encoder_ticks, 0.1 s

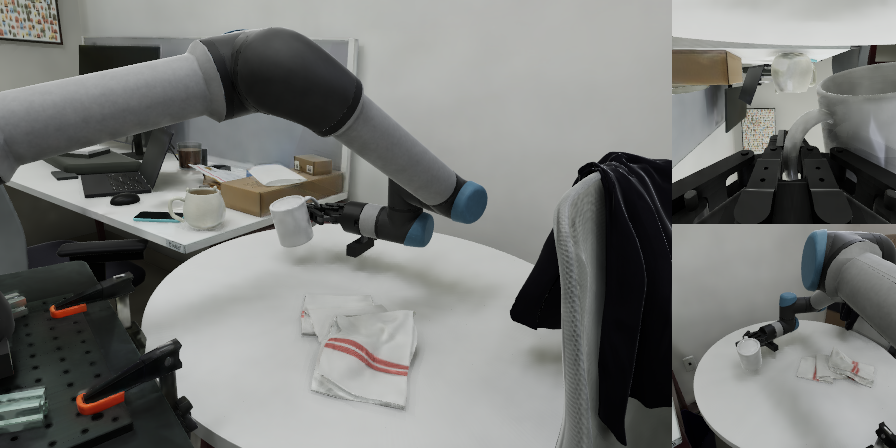R joints -185 -15 46 -36 -25 4, 680 303 116, -34 94 -3, -94 -34 -1, 4. Camera 78 -531 429, 60 73 -32, 78 -62 5
-54,1883,2566,1640,1766,2095,4

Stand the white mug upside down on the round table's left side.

-52,1880,2570,1624,1771,2108,0
